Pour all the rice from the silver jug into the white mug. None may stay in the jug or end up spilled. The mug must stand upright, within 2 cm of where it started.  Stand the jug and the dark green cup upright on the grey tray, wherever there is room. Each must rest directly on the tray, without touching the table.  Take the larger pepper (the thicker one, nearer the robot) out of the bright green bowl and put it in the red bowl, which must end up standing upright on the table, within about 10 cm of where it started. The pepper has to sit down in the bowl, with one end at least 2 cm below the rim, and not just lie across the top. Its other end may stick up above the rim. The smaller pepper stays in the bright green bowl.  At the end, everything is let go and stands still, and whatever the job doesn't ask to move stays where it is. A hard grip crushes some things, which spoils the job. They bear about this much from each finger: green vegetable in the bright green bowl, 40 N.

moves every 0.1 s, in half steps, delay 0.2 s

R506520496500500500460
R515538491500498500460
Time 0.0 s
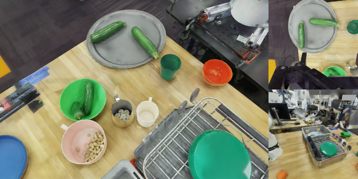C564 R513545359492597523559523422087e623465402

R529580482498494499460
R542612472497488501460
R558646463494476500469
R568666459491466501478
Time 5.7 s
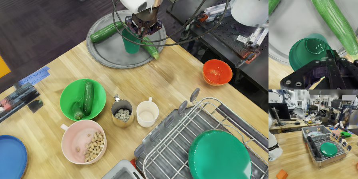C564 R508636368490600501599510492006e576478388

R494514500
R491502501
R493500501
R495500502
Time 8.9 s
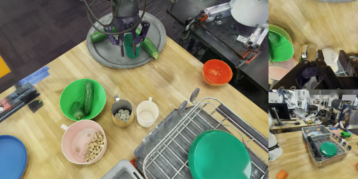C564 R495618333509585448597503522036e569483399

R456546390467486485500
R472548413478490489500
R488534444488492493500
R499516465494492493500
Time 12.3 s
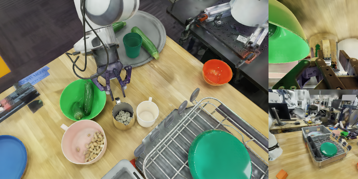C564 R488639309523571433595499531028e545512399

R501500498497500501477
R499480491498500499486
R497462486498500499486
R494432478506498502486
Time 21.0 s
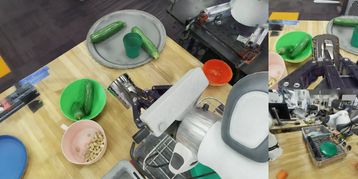C564 R500604302445555563575500566015e584497344

R499502588433534451490
R501524593428536454490
R507540594424540459490
R518550589424540465490
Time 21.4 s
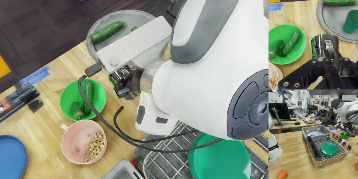C564 R496605314471582550586499551015e580487359

R527554582423540471490
R535548568429536478490
R536540560435532485490
R533522546449524492490
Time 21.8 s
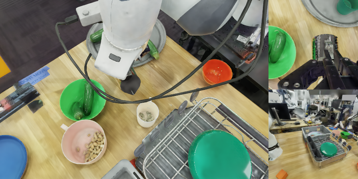C564 R494617329498598518595497530015e575483373

R529508535462518498490
R523492518475510503490
R521480502483506504490
R517474494489502506490
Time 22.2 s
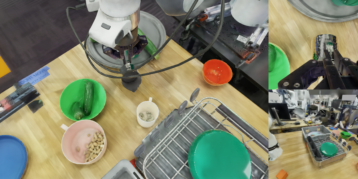C564 R496622336503600502598496521015e573482379

R516472493491502505490
R515474495491502505490
R513476499491502505490
R512480503494500504490
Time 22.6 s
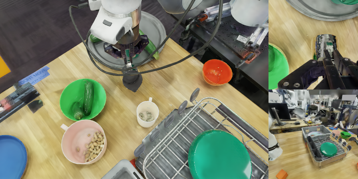C564 R497622334503600500598497521015e574481380

R510486506
R509494506
R506500502
R501504498
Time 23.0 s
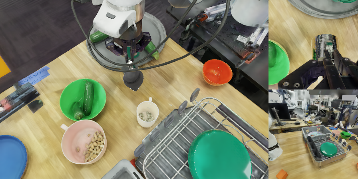C564 R498619335501600498598499521015e576479381

R497506497
R495504496
R495504496
R495504496
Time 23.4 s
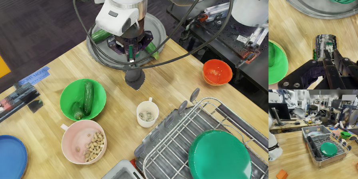C564 R499619335501600498598500521015e577479382

R495504496
R495504496
R494504498
R494504498
R483508506494500500490
R472512515488500497490
R447520539474500494490
R428528560466500493490
R409532593452500489490
R398534614444500488490
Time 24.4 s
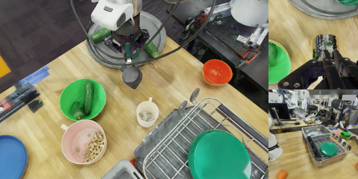C564 R494620339503599488598499521015e573481387

R404528636434500486490
R414520649429498484490
R431512649431496485490
R443506647432496486490
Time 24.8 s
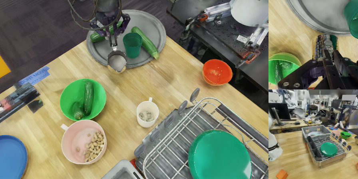C564 R481624361508591460598500519015e564487402

R460522620446496489490
R472540596460496492490
R487560549474496494490
R501572513485496494490
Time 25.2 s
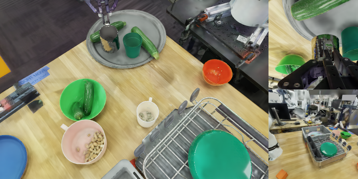C564 R475627386512576437598501519014e557498421

R508564490491494494490
R510550485496494494490
R506528490498496495490
R504514495
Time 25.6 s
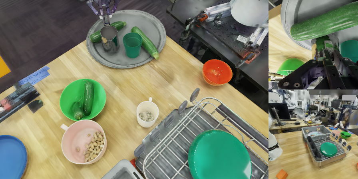C564 R475637388513572432598501519014e554507427

R503504499
R504502500
R505502498
R507502499
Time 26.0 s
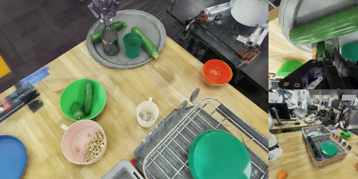C564 R474638388513571431598501519014e553509427

R507502499
R507502499
R506502500
R506500502
R503500503
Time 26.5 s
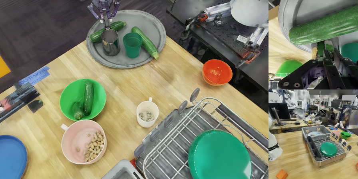C564 R475638387514572432598500521014e552509427

R503500503
hold
hold
hold
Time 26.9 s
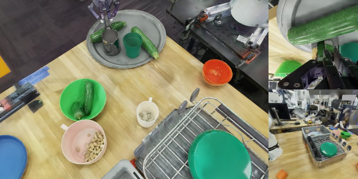C564 R475638387515571432598500521014e552509427

hold
hold
hold
hold
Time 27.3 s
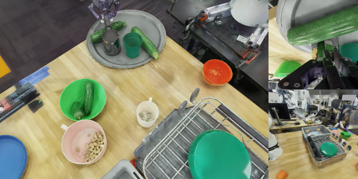C564 R475638388515572432598499521014e552509427

R498498499500500500521
R498498499500500500521
R498498499499500502521
R500500500499500502513
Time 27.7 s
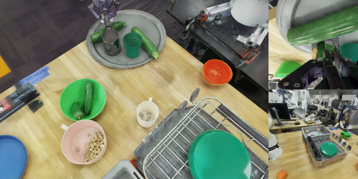C564 R475638388515572432598499521023e552509427

R500484504
R498468510
R496448511
R496430511
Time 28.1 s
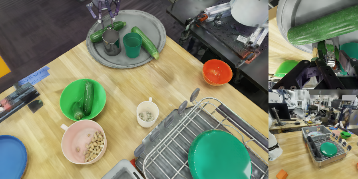C564 R475638388515571432598499521036e552508427

R492430482506502500514
R492436449510504502514
R489452405521508502511
R491470373533512503500
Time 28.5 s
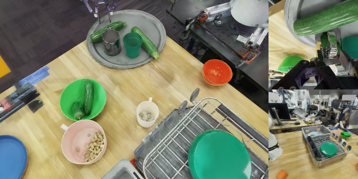C564 R472629387514571431598500520047e554505424

R488486353550518503500
R490494343561524503500
R492496354565526505500
R493496372565526505500
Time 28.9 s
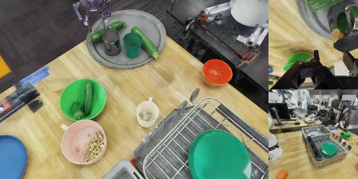C564 R467627364511582444599496513050e554500411

R490498390563526504500
R483500403559526502500
R472504398556524501500
R462508385554524500500
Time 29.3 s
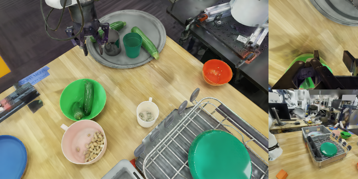C564 R467627342508596472600492501050e555498390

R460522385542520498500
R456536385532516500500
R459550414520510499500
R460556445513506501500
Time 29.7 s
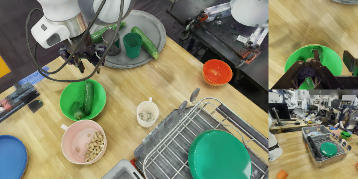C564 R466627323507600494599492490050e555503373

R467544476506504500500
R470528494
R478512502
R484502502
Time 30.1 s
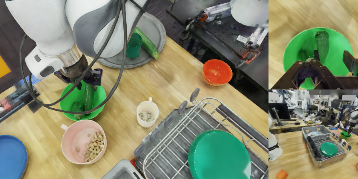C564 R463634315508600499599492487050e552512366

R489498500
R491498501
R494500500
R496504500
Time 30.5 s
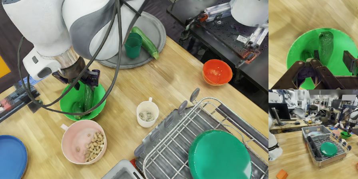C564 R461634316507600499599492486050e552514366

R498504499
hold
hold
hold
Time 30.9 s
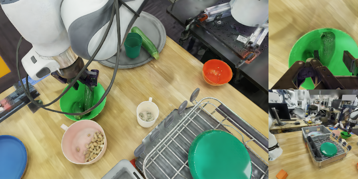C564 R461634316507600500599493486050e551515366

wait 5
R502516501500502496500
R502534501497504490500
R503556499498504488500
R501576496496506490500
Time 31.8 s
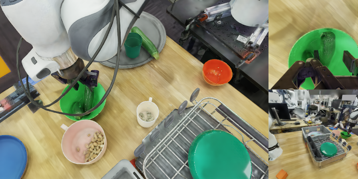C564 R461635316508600500599492486050e551517365

R501574492495504491500
R500564489494504493500
R497538486493504497500
R496516483492504499500
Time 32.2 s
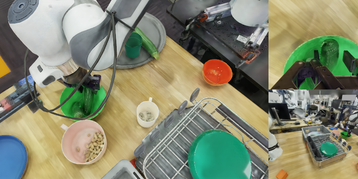C564 R462645317512599502598488485050e549522365

R496502483492502499500
R496498483492502499500
R498498484492502499500
R501500487492502499500
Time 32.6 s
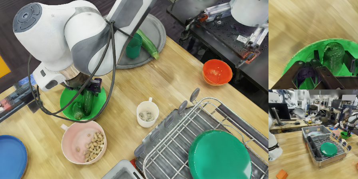C564 R462647317512599502598488485050e548525364

R500502489493502497460
R500504494494502498460
R499504497496500499460
R498502499498498499463
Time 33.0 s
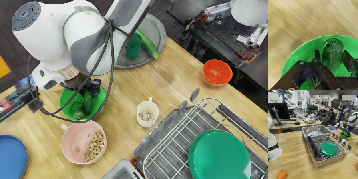C564 R462647316513599499598487483035e548525365

R506486500499498502466
R512470503499498502466
R529434508500498500466
R544400514
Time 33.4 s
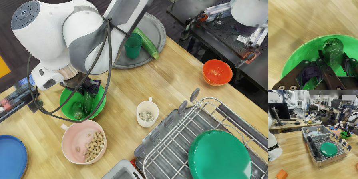C564 R462647315514599498598486483034e548524365

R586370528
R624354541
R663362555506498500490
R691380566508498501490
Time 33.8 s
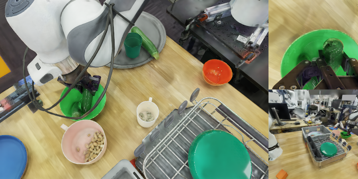C564 R465635315513599498598486484034e552514367

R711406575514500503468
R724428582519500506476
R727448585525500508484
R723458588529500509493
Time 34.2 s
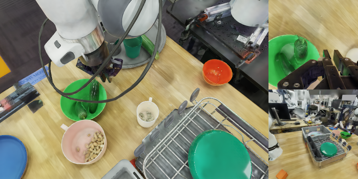C564 R488621319515599500598486485007e565493371

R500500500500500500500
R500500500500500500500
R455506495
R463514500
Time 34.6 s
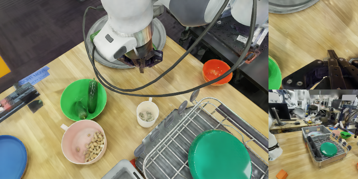C564 R507617323514599508598487485000e576482373

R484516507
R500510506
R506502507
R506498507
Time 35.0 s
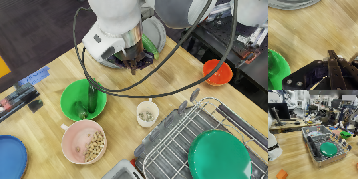C564 R502619322514599506598487484000e574484372

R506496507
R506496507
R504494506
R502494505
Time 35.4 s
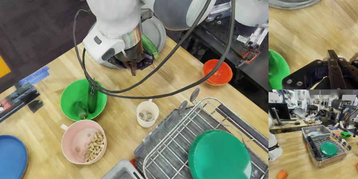C564 R502620322515599506598486485000e573484372

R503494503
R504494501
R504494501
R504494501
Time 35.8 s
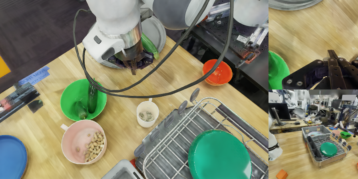C564 R502620323515599507598486485000e573484372

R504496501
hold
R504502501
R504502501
